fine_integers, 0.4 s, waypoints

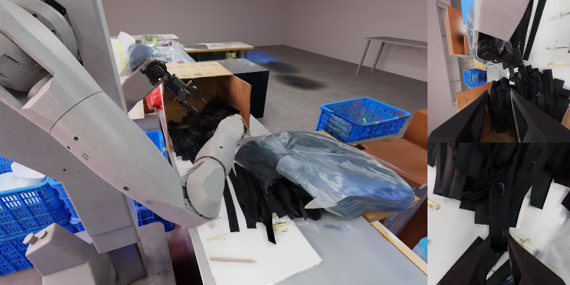R 499 59 19, -9 30 -95, 88 46 6, 30. L 411 102 275, 67 -27 -69, -71 2 -70, 43. Camera 174 -689 628, 30 79 -54, 94 -35 0
49894,5860,1932,-14827,-24831,-3129,3014,41098,10182,27504,-17097,19539,-9950,4335

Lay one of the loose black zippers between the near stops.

48745,752,5248,-16627,-26339,-5588,0,41116,10120,27259,-17212,19525,-9952,4338
